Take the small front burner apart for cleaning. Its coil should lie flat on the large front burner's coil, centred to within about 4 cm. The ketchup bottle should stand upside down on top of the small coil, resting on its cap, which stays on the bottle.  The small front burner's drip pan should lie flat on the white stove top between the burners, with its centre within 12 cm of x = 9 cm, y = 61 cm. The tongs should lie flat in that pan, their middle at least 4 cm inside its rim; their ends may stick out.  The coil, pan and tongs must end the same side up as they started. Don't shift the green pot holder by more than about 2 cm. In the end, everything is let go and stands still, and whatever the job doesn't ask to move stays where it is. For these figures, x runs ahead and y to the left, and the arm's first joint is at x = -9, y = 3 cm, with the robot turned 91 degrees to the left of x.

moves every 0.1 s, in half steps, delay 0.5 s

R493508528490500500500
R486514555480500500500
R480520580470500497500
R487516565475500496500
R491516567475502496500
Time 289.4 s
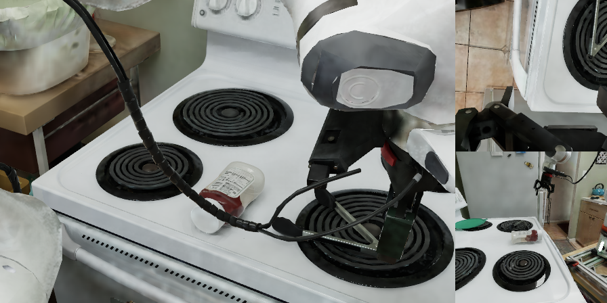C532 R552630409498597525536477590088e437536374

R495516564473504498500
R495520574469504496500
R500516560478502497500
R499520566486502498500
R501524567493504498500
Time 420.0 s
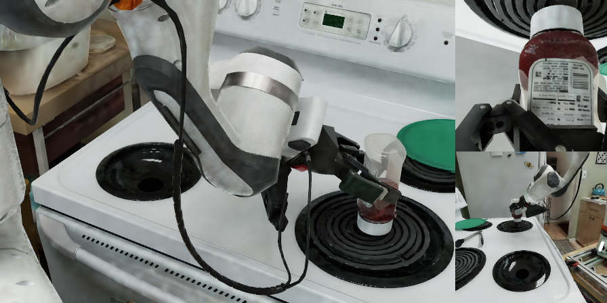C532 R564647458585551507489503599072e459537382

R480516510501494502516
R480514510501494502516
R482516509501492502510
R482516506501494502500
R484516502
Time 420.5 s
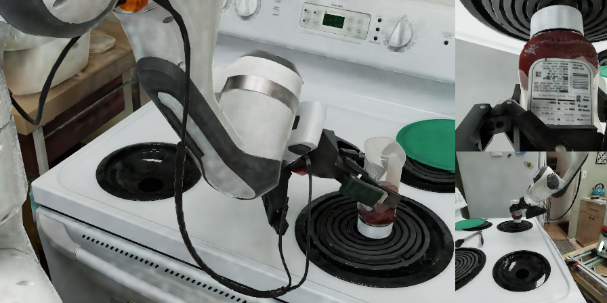C532 R564648458586551508489504599072e460538382

R486514498
R489508498
R494504499
hold
hold
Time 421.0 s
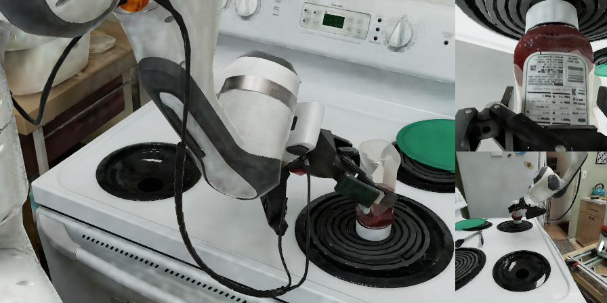C532 R563649460586550510487503599088e460538383

R483486498
R469472496
R440454490
R414436482
R386422475
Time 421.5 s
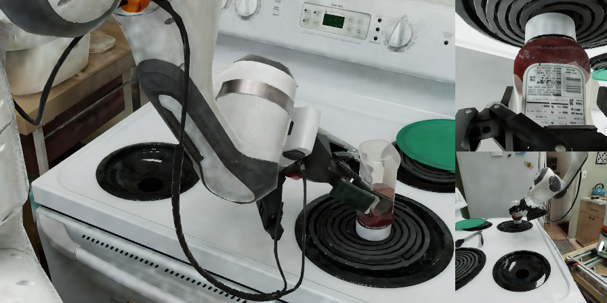C532 R562650460585551510486503599088e460538383

R370410470
R402428469
R439450469
R474476469
R494494475494504502500
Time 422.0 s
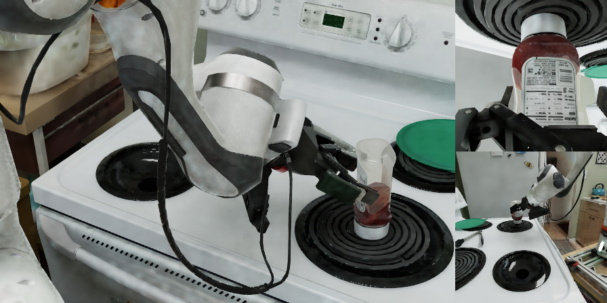C532 R555647461585552512485501599088e454537379

R499500486494502502500
R502502496
R506500501
R506500501
R505500504
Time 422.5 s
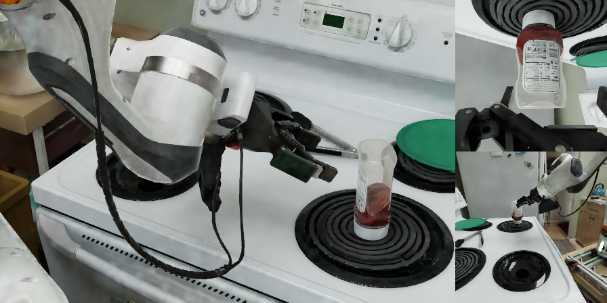C532 R541636458586550513485501599088e438536369

R504498505
R502498506
R502498506
R502500506
R501500504
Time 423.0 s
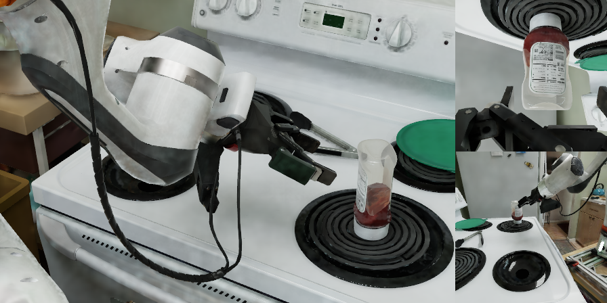C532 R540636456585551510486503599088e437536368

R501502504
R501502504
R500502503
hold
hold
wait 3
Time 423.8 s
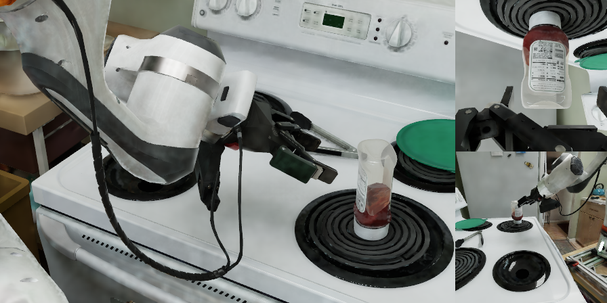C532 R541636457585551511486503599088e437536368

R476508511504508509500
R450518523507516520500
R439520529508516521500
R428522537508518524500
R422524536510520527500
R431522532508518524500
R430522533509518526500
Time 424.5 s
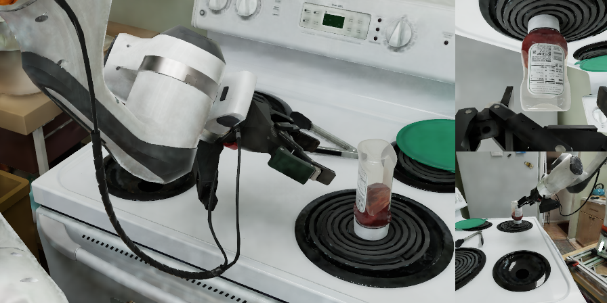C532 R539637457584554509488502599088e437536368

R428524534508520527500
R434522529506518525500
R430522533508520527500
R426524535509522528500
R434522532506520525500
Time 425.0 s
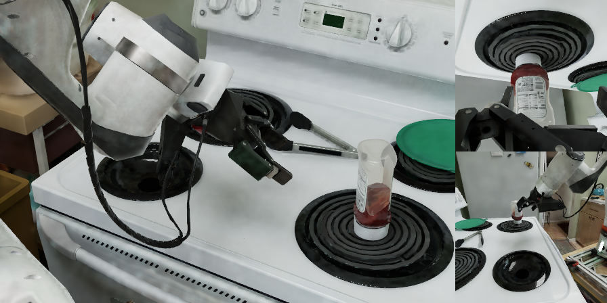C532 R525642464574567504500493600088e437536369

R430522533506520525500
R426524535508520527500
R430522533506520525500
R427522533506520525500
R422524533506522525500
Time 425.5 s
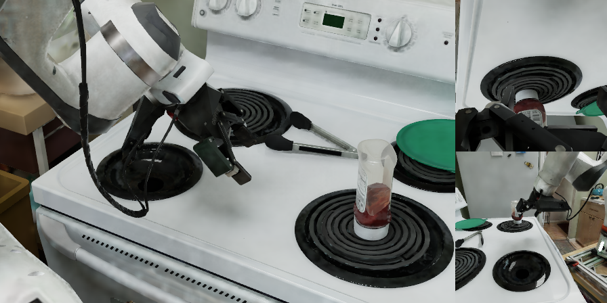C532 R511646470560580501514488598088e440536371

R418526534508524524500
R415526537508524524500
R414526535509524526500
R412526536508524527500
R439518526506520518500
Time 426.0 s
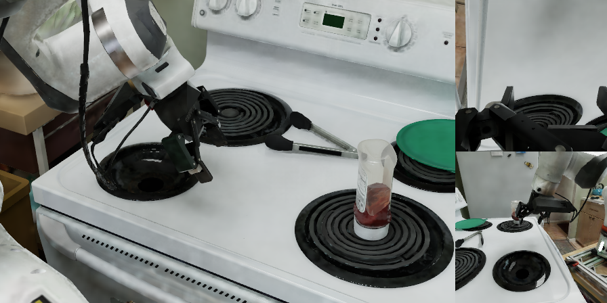C532 R497651477545589500526486596088e442536375

R439518529506520518500
R436520531507522520500
R422524536510524523500
R441518532508518517500
R438520534509520518500
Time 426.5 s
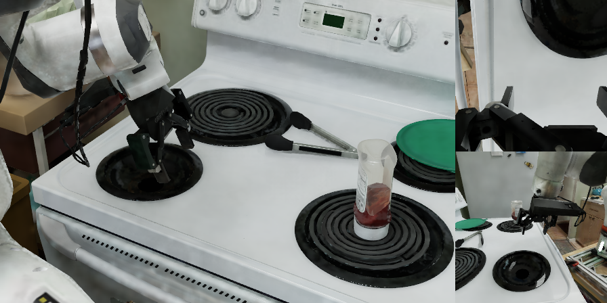C532 R481657483529596501539487591088e445536380

R433524538511522522500
R426526541512524526500
R442540539510518520500
R462548533507514512500
R482544526505510506500
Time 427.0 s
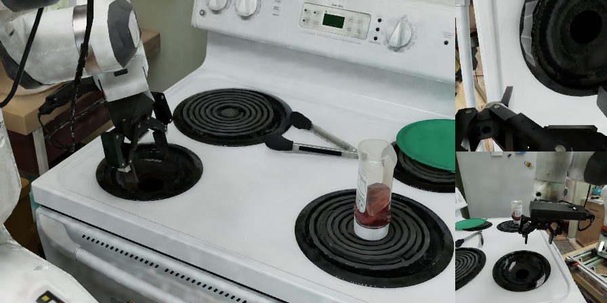C532 R469660488517599501549490587088e447537384

R493540520504510502500
R500534517503508500500
R505528514503506498500
R508524511504504495500
R512520509504504495500
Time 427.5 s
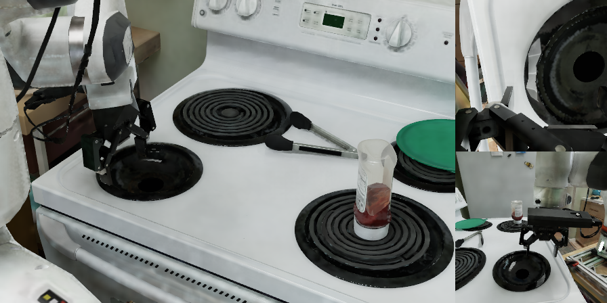C532 R458666493505600505557493582088e449538389

R513518508502504493500
R515514506502504493500
R516510508502504493500
R518506511504504495500
R520504513504504495500
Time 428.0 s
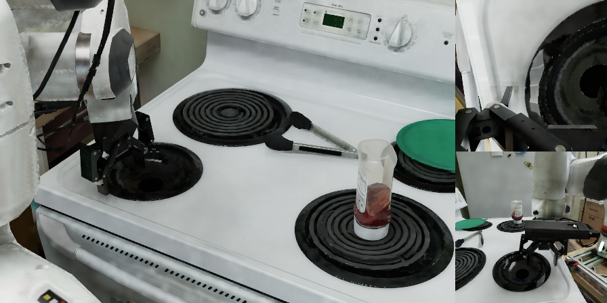C532 R456673494502600505559495581088e453540394

R521502514504504495500
R521502514504504495500
R521502514504502495500
R521502514502502493500
R521502512502502493500
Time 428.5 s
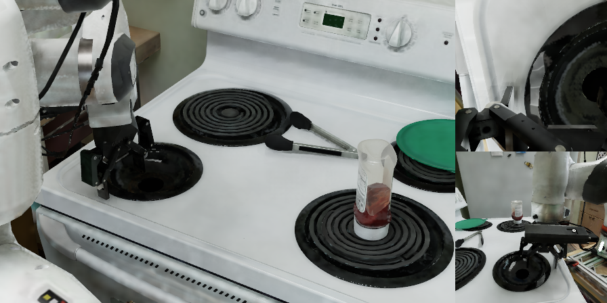C532 R456675495502600504559495581088e454540396

R519502508502502493500
R519502506502504493500
R518502504502504493500
R518502504502504493500
R512502503
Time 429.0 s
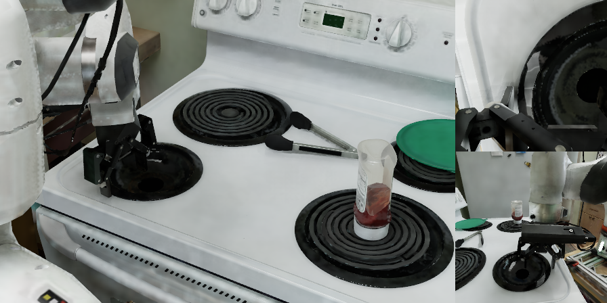C532 R457675496502600505559495580088e455541397

R510502503
R510502503
R510502503
R510502503
R510502503
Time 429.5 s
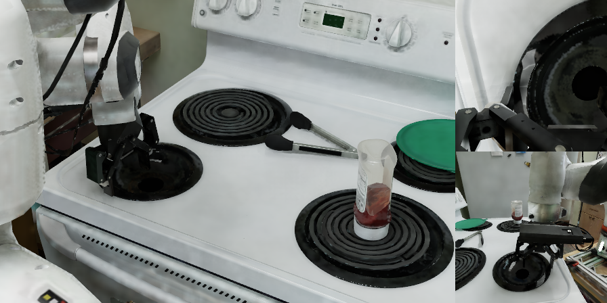C532 R458674497503600505560494580088e455541397

R510502503
R510502503
R510502503
R510502503
R510502503
R509500508503502498500
R511498514506502498500
R518492524509502498500
R524486535510502497500
R531478544515502496500
R535470554516502495500
R539458561518502494500
R543446568520502493500
R544434572521502492500
R545424576523502490500
R546418578523502490500
R549414581526502491500
R547416580526502491500
R547420580524502492500
R546428581524502492500
R543436580524502495500
R534440562512502499500
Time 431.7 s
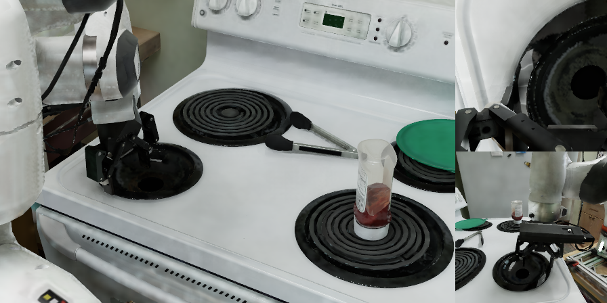C532 R458674497504600506560493580088e455541396

R526440545500502503500
R525442544
R522448533
R521458522508500504500
R520464517510500503500
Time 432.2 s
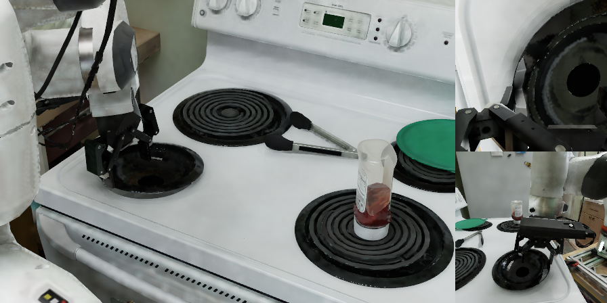C532 R459670497506600506559491580088e453540394

R524466512508500501500
R526466508508502501500
R526470508507502502500
R525472506507500502500
R518476501506500501500
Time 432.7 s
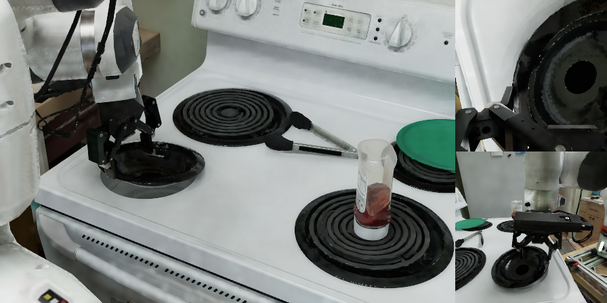C532 R460666498505600502560495580088e453540394

R503482490
R491486482
R486486475
R486486475
R488488477
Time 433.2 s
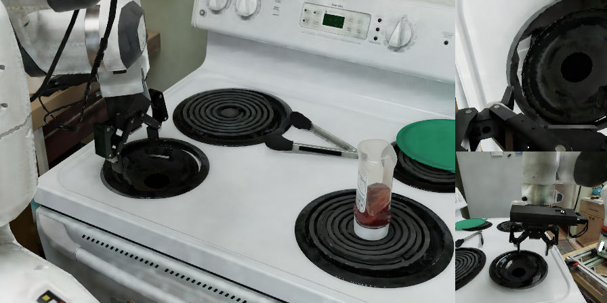C532 R463663499506600504560493579088e453539393

R488488481
R488490484
R488492484
R486492485
R490492487
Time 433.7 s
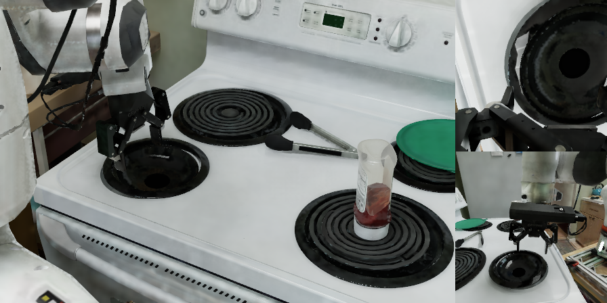C532 R464663498506600505561493579088e452539392

R494492492
R496496495
hold
hold
R500504503
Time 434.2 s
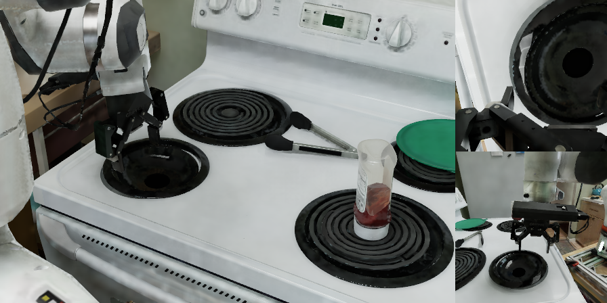C532 R463662497505600505560493579088e451538390

R501502504
R501502504
R501502504
R501502504
R501502504
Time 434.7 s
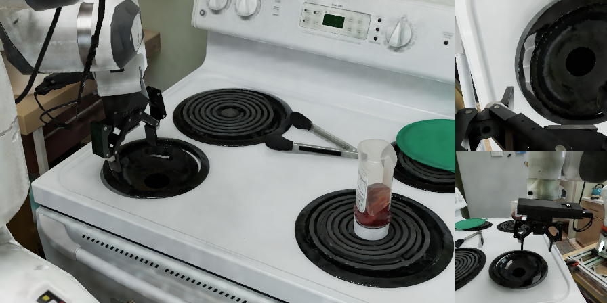C532 R462661496505600506560492580088e450538388

R501502504
R501502504
R480504527498492504483
R462506549496482505483
R458506554496482505486
R448508564492478506480
R445508566491474504484
R458506557490476503484
R457512560488476501482
R462518559490478500491
R472516546492482499492
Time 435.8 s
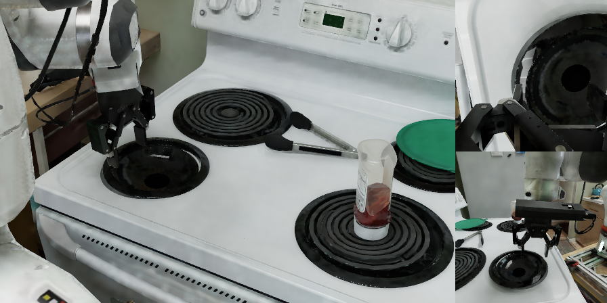C532 R458661501502600507555493583071e451539392

R476522541490486497500
R481524534492488496500
R483524530492490496500
R490518523494494495500
R500520513492496493500
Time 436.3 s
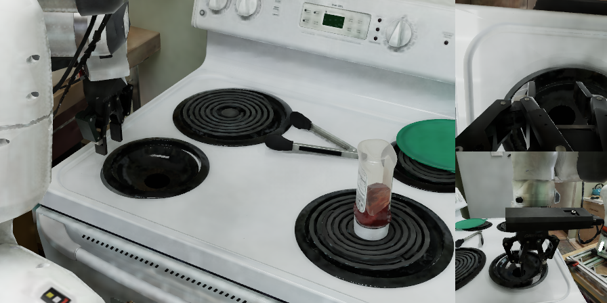C532 R448663512497600505543497590045e456543402

R508520504494498492500
R512516499494500492500
R512514499494500492500
R512514499496500491500
R513512500496500491500
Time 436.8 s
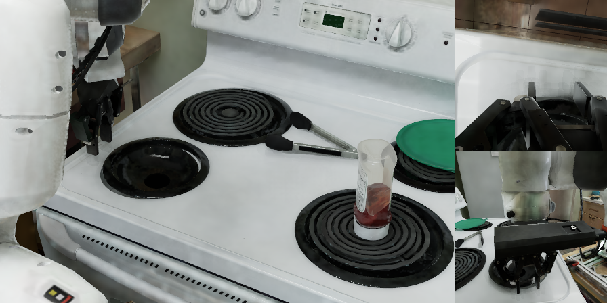C532 R442668518494600503538499593045e459548410

R513512500496502491500
R513510500498502491500
R513510500498502491500
R513508500498502491500
R511508502498502491500
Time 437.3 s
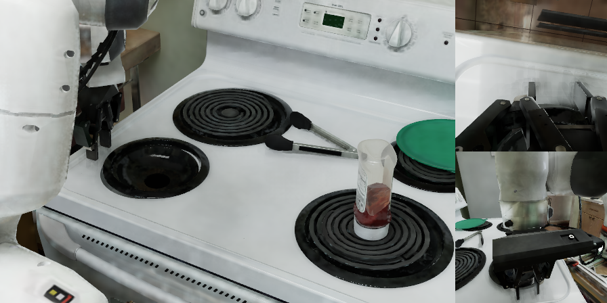C532 R442671519494600502536501593045e460550412

R511508502498502491500
R511508502498502491500
R511508502498502491500
R511508502498502491500
R510508500500502493500
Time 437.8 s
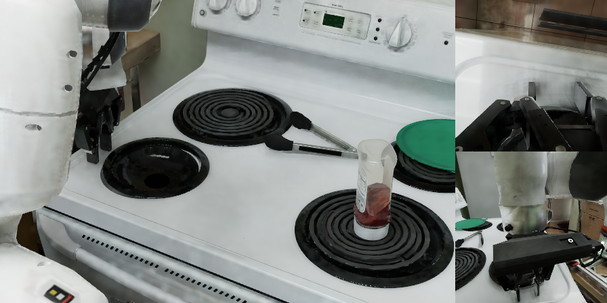C532 R442672518494600501536501593045e460550413

R509506498
R506506498
R508506497
R506506498
R505506496
R505506496
R505506496
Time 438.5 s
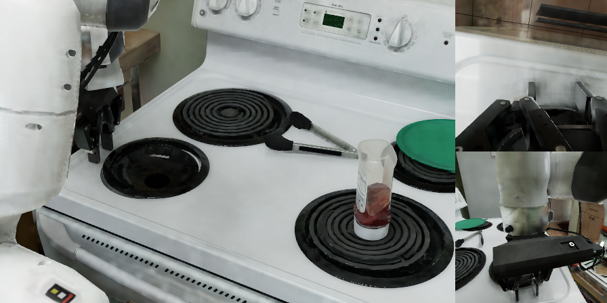C532 R442672519497600502537500593046e460550414

R505506496
R505506496
R505506496
R505506496
R505500496
R506492498
R510494497
R515496494
R520496490
R522496486
R500500500500500500500
hold
R488500504
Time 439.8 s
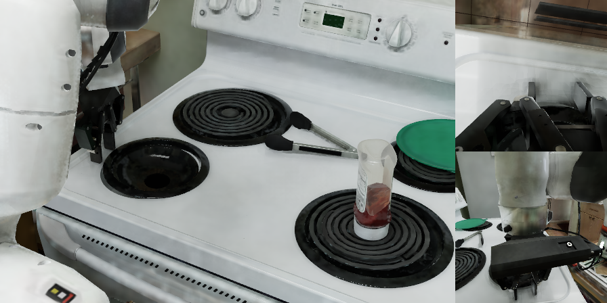C532 R443672519498600502537499593046e460550414

R488500504
R495496496
R501492492497498502500
R503492490
R504494489
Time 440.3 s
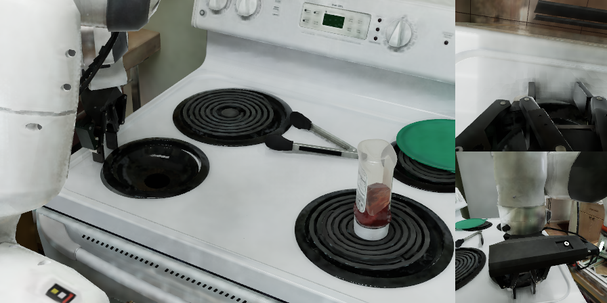C532 R445672519498600502538499593046e460550414

R509494488
R513496488
R521496484
R527498482
R534498479
R544498475
R553498470
R558498467
R500500500500500500500
R500500500
R490500500
R490500500
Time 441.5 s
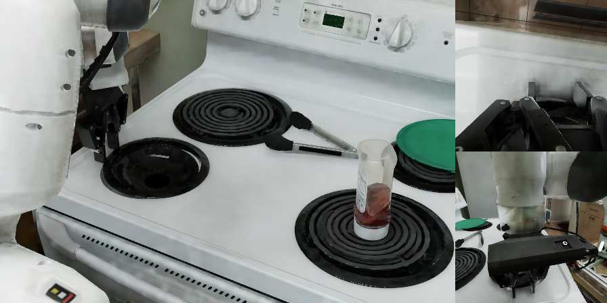C532 R446672519498600502538499592046e460550414

R490500500
R490500500
R494496492498502504500
R498494484496502505500
R503494480496502505500
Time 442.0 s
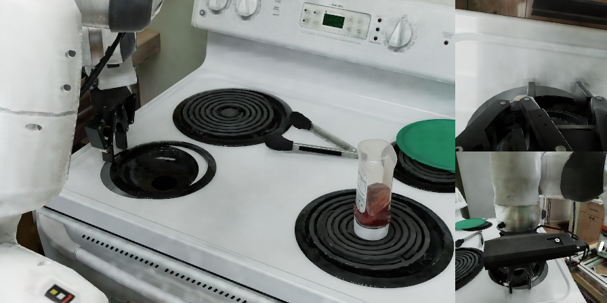C532 R449672520499600502539499592046e461550413

R506496475496502505500
R516496471496502505500
R523496468
R530496463
R534496459
R535496456
R500500500500500500500
R500500500
R494500502
R493500500
